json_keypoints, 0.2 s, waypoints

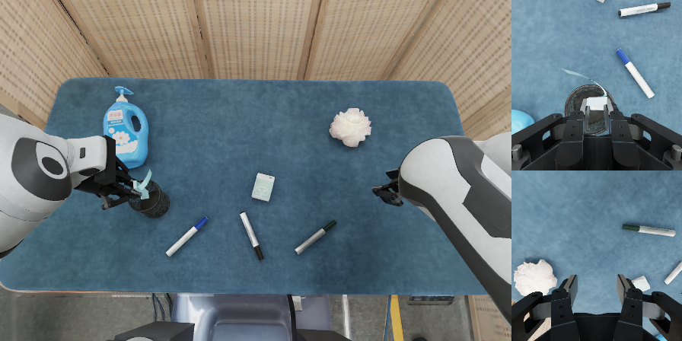R 429 -304 237, 22 25 -94, -74 68 1, 46. L 405 277 173, 6 -36 -93, -97 -24 3, 18. Camera 201 -21 832, 37 1 -93, 5 -100 1
{"right": {"points": [402.1, -334.1, 350.0, 452.9, -326.9, 236.6, 404.2, -282.0, 237.0]}, "left": {"points": [397.5, 320.7, 284.8, 386.2, 272.4, 173.8, 423.4, 281.5, 172.7]}}

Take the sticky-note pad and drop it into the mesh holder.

{"right": {"points": [402.1, -334.1, 350.0, 452.9, -326.9, 236.6, 404.1, -282.0, 237.0]}, "left": {"points": [391.0, 335.9, 266.7, 390.4, 293.9, 153.8, 410.0, 298.3, 153.8]}}
